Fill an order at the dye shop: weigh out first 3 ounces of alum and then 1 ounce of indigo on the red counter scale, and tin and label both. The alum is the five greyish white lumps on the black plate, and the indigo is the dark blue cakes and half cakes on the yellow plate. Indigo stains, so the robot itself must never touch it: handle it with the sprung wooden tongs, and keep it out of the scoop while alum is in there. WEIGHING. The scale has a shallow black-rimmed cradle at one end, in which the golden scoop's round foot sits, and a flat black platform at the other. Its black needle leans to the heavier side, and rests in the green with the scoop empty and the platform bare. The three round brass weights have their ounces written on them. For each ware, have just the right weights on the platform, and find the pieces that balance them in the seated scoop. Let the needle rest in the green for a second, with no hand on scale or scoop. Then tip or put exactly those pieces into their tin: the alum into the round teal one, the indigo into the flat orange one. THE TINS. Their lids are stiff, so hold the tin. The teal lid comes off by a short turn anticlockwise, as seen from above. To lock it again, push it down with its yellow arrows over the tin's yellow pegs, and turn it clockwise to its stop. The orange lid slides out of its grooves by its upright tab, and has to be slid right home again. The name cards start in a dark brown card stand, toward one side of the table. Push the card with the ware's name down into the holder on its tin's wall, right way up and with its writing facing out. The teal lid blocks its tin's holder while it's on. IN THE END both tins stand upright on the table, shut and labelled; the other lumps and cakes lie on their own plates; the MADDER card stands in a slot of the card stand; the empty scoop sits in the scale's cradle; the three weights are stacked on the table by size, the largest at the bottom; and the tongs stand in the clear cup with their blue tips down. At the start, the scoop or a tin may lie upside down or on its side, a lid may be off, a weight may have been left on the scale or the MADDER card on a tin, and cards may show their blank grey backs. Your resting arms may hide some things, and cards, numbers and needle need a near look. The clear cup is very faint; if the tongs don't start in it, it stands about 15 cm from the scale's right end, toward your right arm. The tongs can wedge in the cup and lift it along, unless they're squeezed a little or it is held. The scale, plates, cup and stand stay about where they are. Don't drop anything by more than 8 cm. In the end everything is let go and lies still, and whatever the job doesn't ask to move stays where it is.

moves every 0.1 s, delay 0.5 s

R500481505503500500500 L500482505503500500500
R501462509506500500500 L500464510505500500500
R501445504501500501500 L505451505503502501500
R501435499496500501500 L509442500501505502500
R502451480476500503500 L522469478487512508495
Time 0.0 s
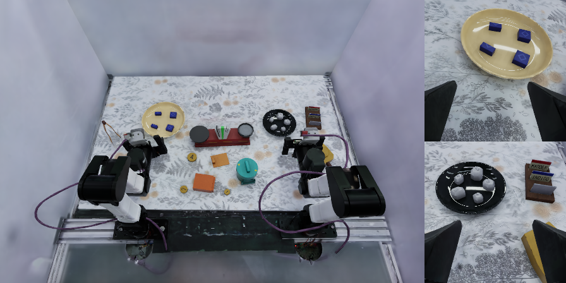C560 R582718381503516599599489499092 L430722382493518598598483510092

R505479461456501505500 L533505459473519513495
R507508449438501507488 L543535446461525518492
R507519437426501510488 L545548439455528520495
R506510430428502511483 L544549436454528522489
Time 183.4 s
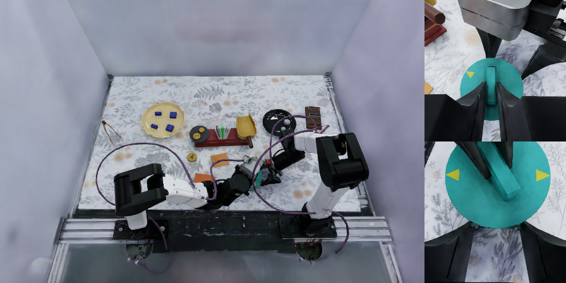C560 R541736342423556471466502594057 L534719341561538569575500434012

L501500500500522500490
L501500499500529501490
L501500498500534501490
L501500497500536501490
L504497498502536500490
L506494499503535499490
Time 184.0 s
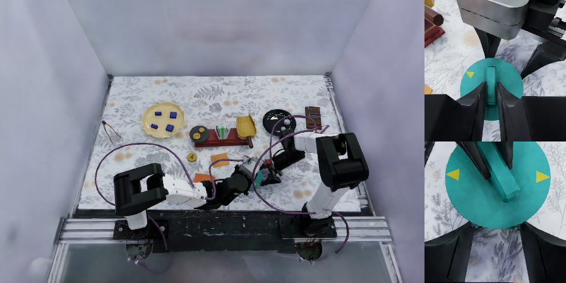C560 R541736342423556471466502594057 L534719341566537565570500429012

L502499497502530500490
L500504495501524501490
L501504496501516502490
L500504497500510502490
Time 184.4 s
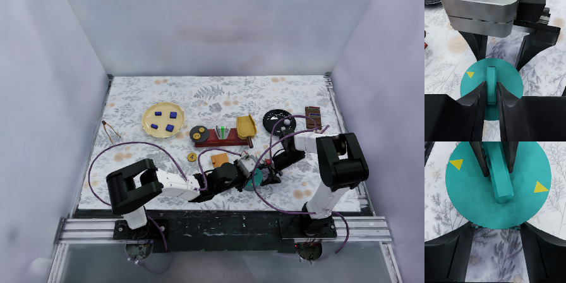C560 R541736342422556471467502594057 L534718341583538542546499411012

L500504497501508503490
L500504497501507503490
L500504497501506503490
L500504498501506503490
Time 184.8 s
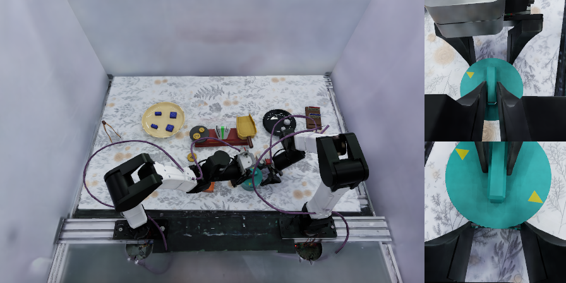C560 R541736342422556471467503594057 L534718341590536523526498403012

L500504497501506503490
L500504497501505502490
L500504497502504502490
R501500500 L500502498501501501490
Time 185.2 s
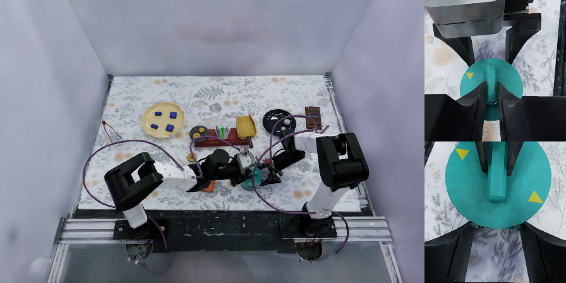C560 R541736342422556471467503594057 L534718341591536521524498403012

R501500501500501500490 L500500500500499500490
hold
hold
R501500501500501500535 L500500500500499500522
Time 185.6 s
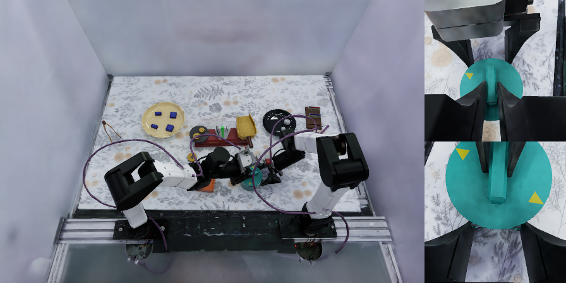C560 R541736342422556471467503594057 L535718341591537519521498402012

R501500501500501500535 L500500500500499500522
R501500501499501500533 L500500500500499500520
R503501501 L501496502500497498500
R503502502499503498500 L500496503499497498500
R503502502499503498500 L500496503499497498500
R503502502 L500496503499497498500
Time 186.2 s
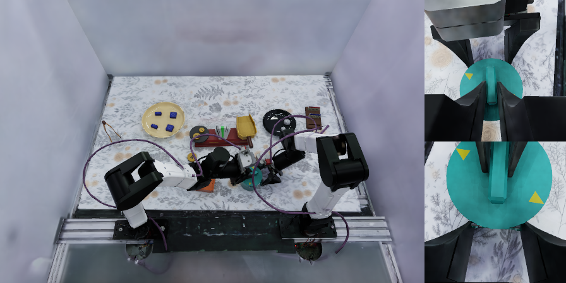C560 R541736342422555471466501594088 L534719341591538517519498402031

R502502503 L500496503500497498500
R502502503 L500496502500497499500
R501502503 L501496502
R501501502 L501496501
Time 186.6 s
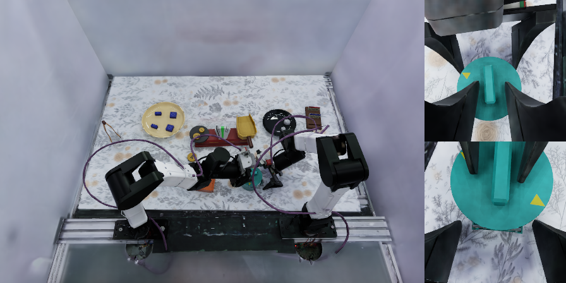C560 R541735342422555470466502594091 L534719341591538517519498402033

R501501502 L500497500
L500497500
L501497499
L500497499
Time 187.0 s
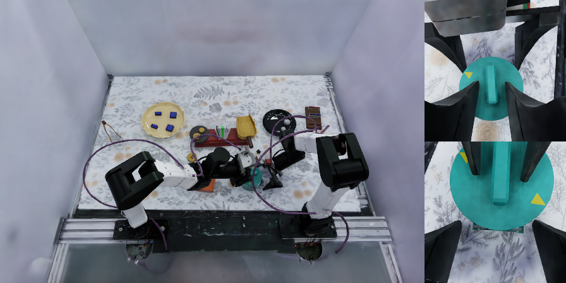C560 R541736342422555471467503594091 L534719342590538519522498402033

L501497499
L500497500
L500497500
L500497500
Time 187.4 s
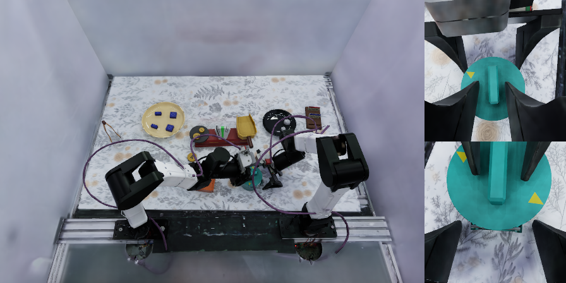C560 R541736342422555472468502595091 L534719342590538520523498403033

L500497499
L501497499
L501497499
L501498500
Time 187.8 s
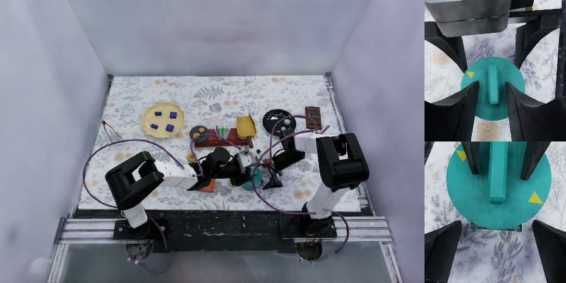C560 R541736342422556472467502595091 L534719342590538520523498403033

L501498500
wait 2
R505493508502499501500 L505482502501501497500
R510486516504499501500 L509465505503501495500
R519477519504503500500 L506456507502500496500
R525471520504506499500 L503453508
R530469509497520496500 L484469520496494506500
R533467500492532494500 L466490532491489515500
R534464500490543493500 L450507545486484523500
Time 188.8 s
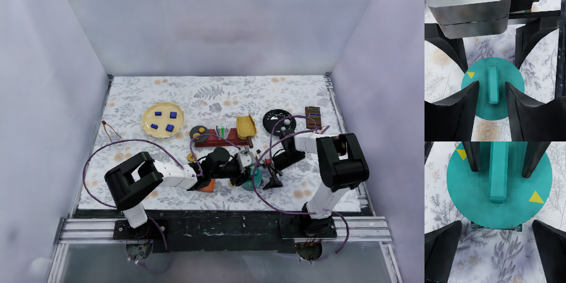C560 R542735343422556472467502595091 L534717342591537520523498403033

R534465500487549492500 L443516549484482526500
R534466509487552493495 L440522546482482528500
R535466515487555493495 L437526544482483529500
R537464519488557494493 L436526543482483530506
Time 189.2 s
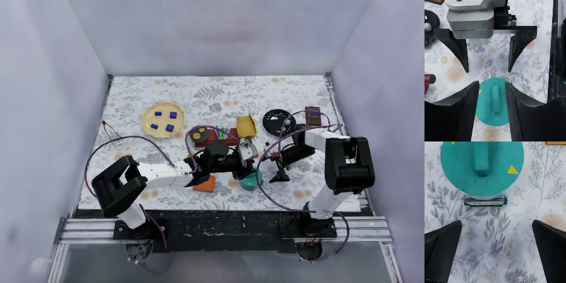C560 R550727349420559487482498598091 L533702346591533524526500403033

R539460521489558495500 L435528543481482530506
R540459522491558495493 L434532541480482531507
R542455524493558494495 L432531538480482531500
R543456524494559494491 L432528537480483530506
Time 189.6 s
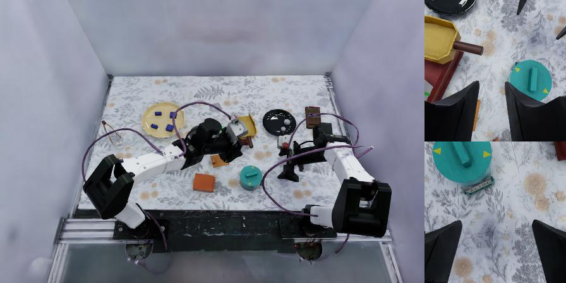C560 R560714350427565521529501596087 L518701362578552535545494411033

R544457522494560493494 L433526534481483529500
R542465520494556494493 L441529526482486525500
R537472517494551494500 L449533517484488522500
R529491511493539496500 L461539501485493518500
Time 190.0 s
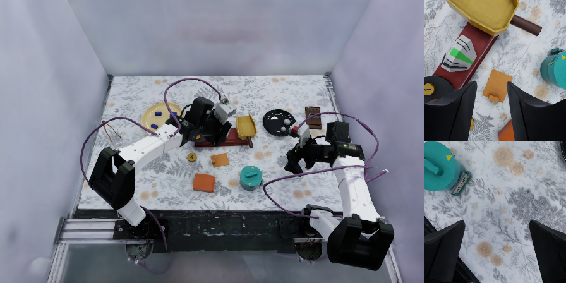C560 R569704352449573546572507569080 L502703378557572540562494422041

R522505506493529496500 L471542491486497514500
R515508505496519498500 L480532490489499510500
R509504506499512498500 L484525491491500508500
R506500507501507498500 L485522493492500507500
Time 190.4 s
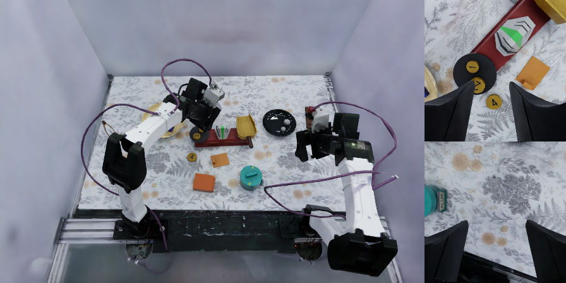C560 R580693357482578560597503526072 L487707391535585539575499434045

R504499507501504498500 L486521493492500506500
R503499507502503499500 L486521493492499506500
R502499508502502499500 L487521493492499506500
R502499508 L488519493493499506500
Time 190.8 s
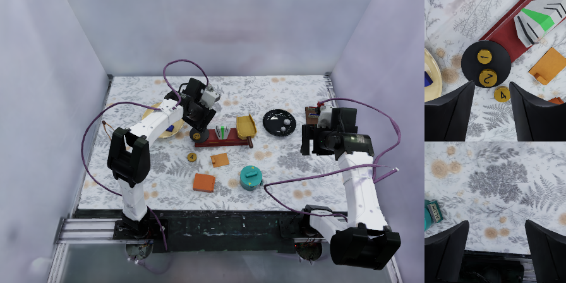C560 R584695357496583555600502504072 L484712390529589535577500436045

R502499508 L492513494495500504500
R501499507 L496505496497500502500
R501498505
R500498503 L500497501
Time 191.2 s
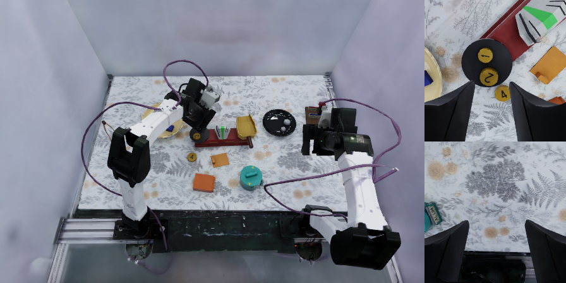C560 R585695356498583555600502501072 L482714390527591533577500436045

R500499502 L501497502
L502497503
L502497503
L502497503
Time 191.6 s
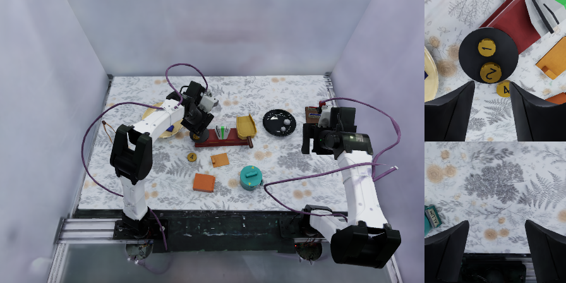C560 R585695358499583556600501500072 L480718388523593527577500437045

L502497502
L502497502
L502497502
L502497502
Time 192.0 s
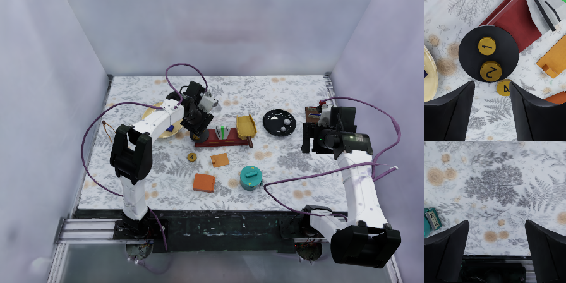C560 R585695359499582557600501500072 L480718388523593527577500437045

L502497502
L502497502
L502498502
L501498502
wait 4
L500506501
L500512502
L500518502501500500500
L499525500
L497527496
L497525496
L497520497
L497517496
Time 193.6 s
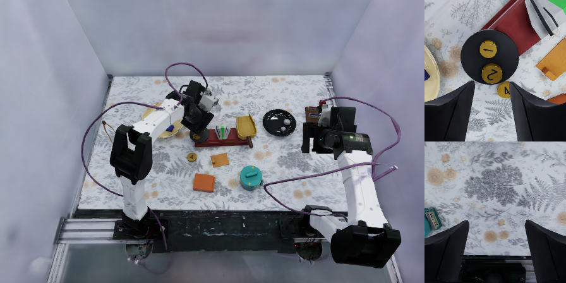C560 R585695359499582557600501500072 L481717390524592530577500437045

L497516495
L496515494497501502500
L496513494497500502500
L496513494497500502500
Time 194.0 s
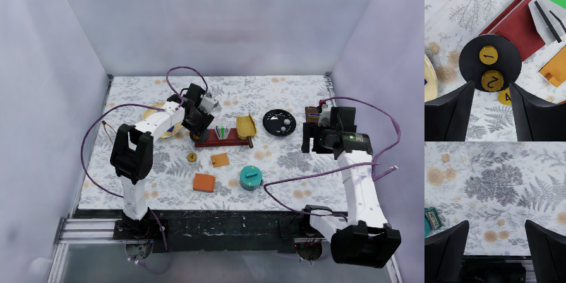C560 R585695359499582557600501500072 L481722390524592530577500437045

L496513494497501502500
L496512494497501502500
L497509495
L498503498
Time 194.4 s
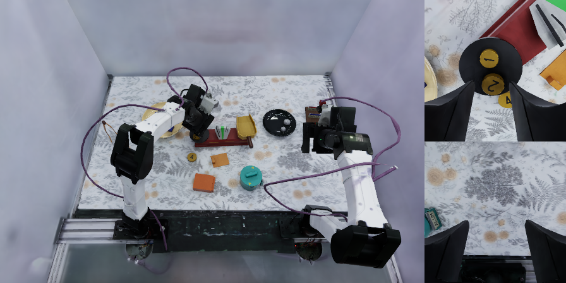C560 R585695359499582557600501500072 L481722390525592531577501437045

hold
L500499500501500500460
L500499500501500500460
L500499499500500500467
